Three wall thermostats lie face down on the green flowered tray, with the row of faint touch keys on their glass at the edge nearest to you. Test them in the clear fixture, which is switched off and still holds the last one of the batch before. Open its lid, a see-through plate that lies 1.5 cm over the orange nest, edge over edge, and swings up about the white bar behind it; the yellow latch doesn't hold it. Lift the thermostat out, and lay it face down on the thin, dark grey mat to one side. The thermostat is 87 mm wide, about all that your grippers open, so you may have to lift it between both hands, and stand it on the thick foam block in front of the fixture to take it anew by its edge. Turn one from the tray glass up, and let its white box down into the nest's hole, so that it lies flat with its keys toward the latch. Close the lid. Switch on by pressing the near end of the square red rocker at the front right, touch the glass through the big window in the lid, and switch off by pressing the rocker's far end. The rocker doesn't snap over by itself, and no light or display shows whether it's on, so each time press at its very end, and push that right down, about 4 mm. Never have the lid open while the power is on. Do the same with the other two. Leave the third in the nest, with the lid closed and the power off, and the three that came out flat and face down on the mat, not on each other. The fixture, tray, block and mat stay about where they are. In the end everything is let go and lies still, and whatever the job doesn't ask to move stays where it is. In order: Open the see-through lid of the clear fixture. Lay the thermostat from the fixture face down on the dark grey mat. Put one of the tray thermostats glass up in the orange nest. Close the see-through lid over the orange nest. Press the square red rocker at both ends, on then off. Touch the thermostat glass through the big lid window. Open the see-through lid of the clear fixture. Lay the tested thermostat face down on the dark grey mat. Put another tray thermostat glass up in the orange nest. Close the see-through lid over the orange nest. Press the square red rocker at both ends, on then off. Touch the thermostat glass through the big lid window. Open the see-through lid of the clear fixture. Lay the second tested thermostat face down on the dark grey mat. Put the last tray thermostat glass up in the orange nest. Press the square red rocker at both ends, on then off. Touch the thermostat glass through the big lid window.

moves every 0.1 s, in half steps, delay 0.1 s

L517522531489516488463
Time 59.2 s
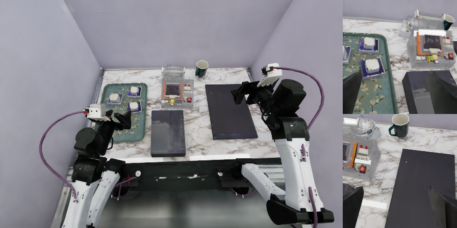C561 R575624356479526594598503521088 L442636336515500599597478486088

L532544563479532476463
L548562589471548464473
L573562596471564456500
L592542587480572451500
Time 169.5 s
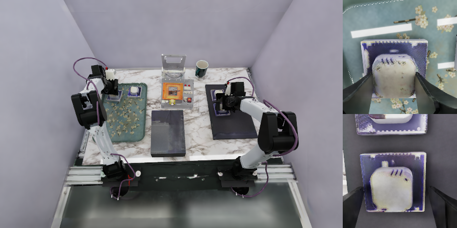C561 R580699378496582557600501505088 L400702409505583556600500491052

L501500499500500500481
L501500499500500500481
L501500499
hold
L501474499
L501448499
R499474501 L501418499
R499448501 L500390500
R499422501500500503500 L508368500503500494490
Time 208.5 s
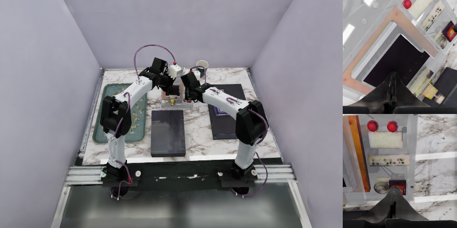C561 R527682389502571570600500497000 L499676397560567543560498420000

L499522499
L499522499496500501500
L499524499
L499528499494500503500
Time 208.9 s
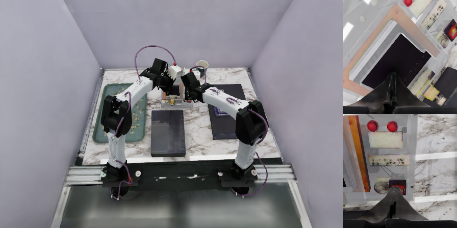C561 R527682389502571570600500497000 L499677397560568543560497420000

L499532499494500503500
L499538499493500504500
L500500500500500500500
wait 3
R500508503 L501474499501500499500
R500518506499500499500 L501446499506500497500
R500530503497500497500 L495432494501498489540
R501540501495500494500 L486430488497496481540
R501540501495500494500 L469448474481494464540
R503540500495500494500 L455452465470492446512
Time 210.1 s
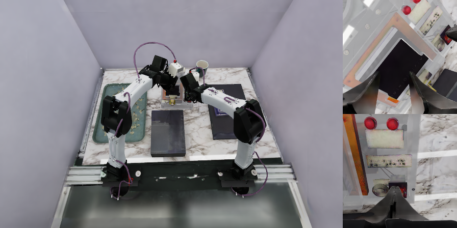C561 R526686390503573569600499497000 L499672398562566542560494420042

R503544497492500494500 L441454459464488433509
R506552495489500491500 L444456456460488426500
R506554495489500491500 L451462458459490424500
R506556492489500491500 L463458456460494420500
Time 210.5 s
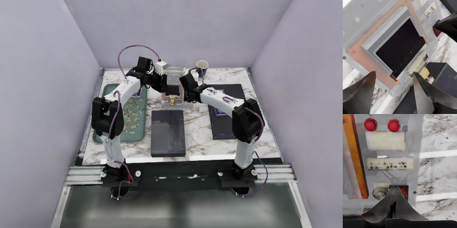C561 R526686391503572569600498497000 L487672394575554538562462431050

R508534488492500494500 L467454454462496419500
R508512488496500498500 L464446454465496419500
R508486485499500501500 L464436457467496419500
R506462486504498504500 L460434458470496419500
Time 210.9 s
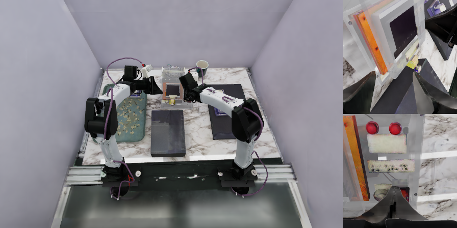C561 R526686391503572569600498497000 L479674390587534536549429450050

R506464486 L459442464473498425500
R506464486 L455452471477500432500
R521456478 L468484491488504451500
R534452472 L478528506493508468500
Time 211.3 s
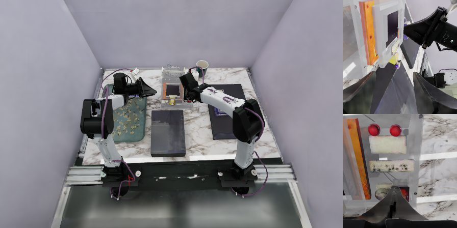C561 R526684391502571570600500497000 L472670389591510539526411463050

R534458472 L515540505495508483500
R530468476 L543530499498506491500
R519484480 L561500493503506494500
R514500479496498498500 L568486492507504496500
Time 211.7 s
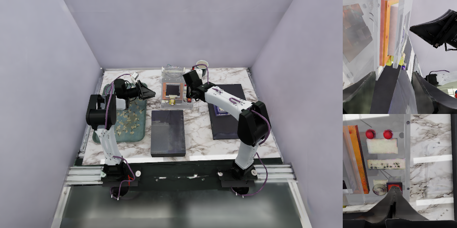C561 R529679390502570572600501497000 L475678390593505536519408466050

R511500482 L545488497
R508494490 L518494502
R503490497 L500498506
R501492501 L496498504
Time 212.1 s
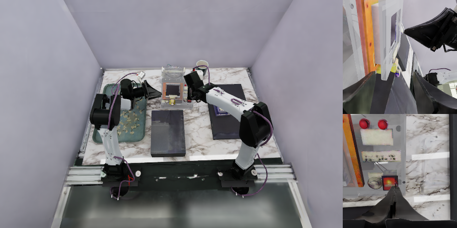C561 R530679387501571570600500497000 L482677389594504534517409463050

L496500504
R499504501 L497500503
R499504501 L496500501
hold
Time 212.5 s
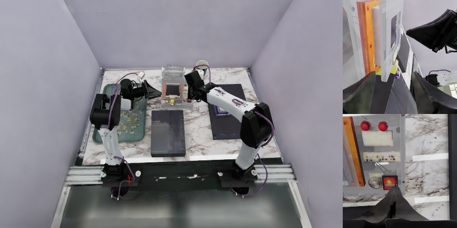C561 R530678387501571571600501497000 L482676390594503535517409463050

R499504501
L500504497
L502504496
L500504497
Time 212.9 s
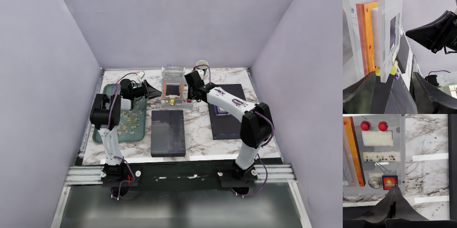C561 R530678387501571571600501497000 L482676390593503535517409463050

L500504497
L500504497
L500504497
L500504497
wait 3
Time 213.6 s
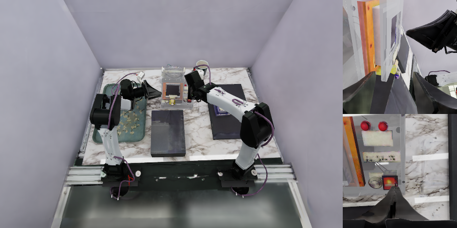C561 R530678387501571571600501497000 L482677389593503535517408464050

hold
R524484470 L505500506499496501500
R548466440499500501500 L512500511499492501500
R556446428499498517540 L521500511499492501500
R550416436502496536540 L528500507500494500500
R529408458503494557540 L534498499
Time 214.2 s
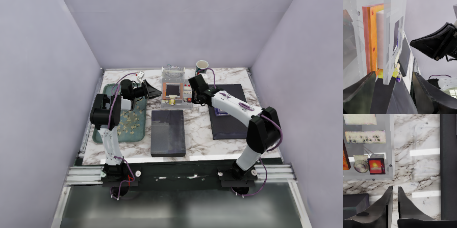C561 R538675379499572569600504497038 L483677391592504539519408465050

R510428467496490571538 L533496497
R490448468490486579535 L522482491
R479454468490482584522 L515466487499500501500
R470442470493480587500 L511438479487502501500
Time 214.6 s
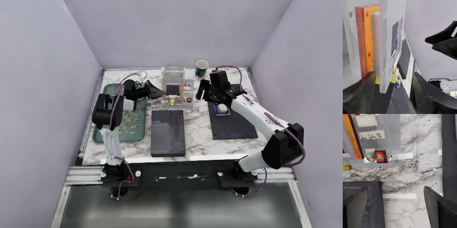C561 R543667375477570567594535497076 L486678390592505539519408466050

R468426470497480592500 L513406472476506500500
R467414473501480594500 L516374472472504499500
R467412473502480595500 L515360475466500498500
R469410471502478595500 L515350489468494497500
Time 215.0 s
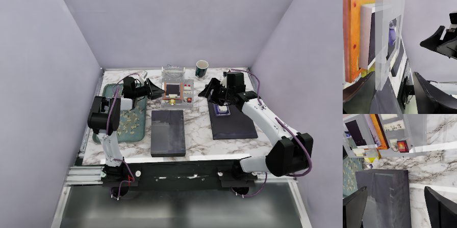C561 R543662372450558564573568496076 L486669387591512539520404481051

R470406470502478595500 L514344501468490497500
R472400469504478594500 L516342515469486496500
R476394468505478592500 L516342526472484496500
R481390466508478592500 L512346535472482496500
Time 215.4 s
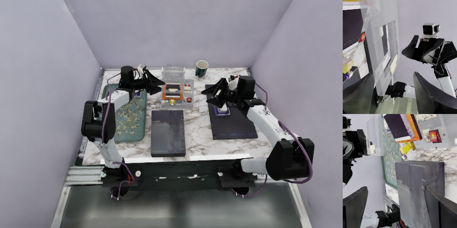C561 R541655369429535561539592493076 L487653390589519541520402501052

R488388465508478592500 L508352539471482494500
R489402470511480569500 L506362548471480494500
R490418477515482543500 L504376555469482493500
R491438484514486522500 L507410556466486493500
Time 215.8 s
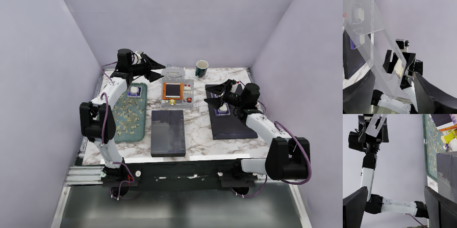C561 R540646366419507558504600494076 L487632399585522548517403514052

R495464488511490512500 L504436553464488492500
R496482490505492506500 L503452543466488493500
R498490491503494503500 L501458537472490493500
R499498493 L484464528479492495500
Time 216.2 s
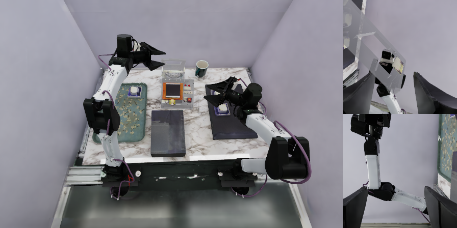C561 R539641365417501555500600498076 L488625408583527549513405530052

L469468522485494495500
L440474508492496497500
L414476500
L404488474
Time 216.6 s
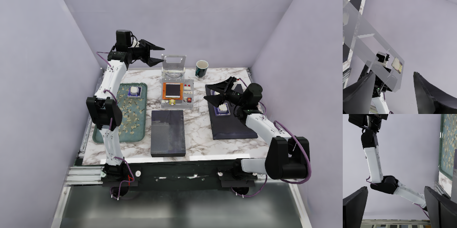C561 R539641365416500554499600498076 L482625411581530550510408538052

L415494447504506499500
L456514413517514509537
L486504392533518519537
L513494394556522536527
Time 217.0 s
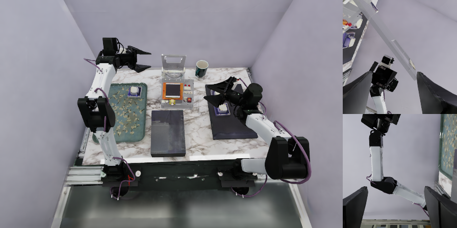C561 R539641365416500554499600498076 L469636406578537550512412546087

L519490413574524549500
L525502435582524561500
L523524447581520567500
L519538453579518569500
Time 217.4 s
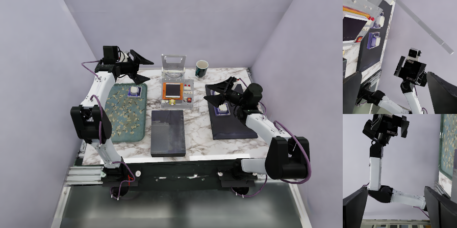C561 R539641365416500554499600498076 L472640394575541552536409519088

L512538457580516571500
L512530465581514572500
L513524472581512572500
L523522490574502573500
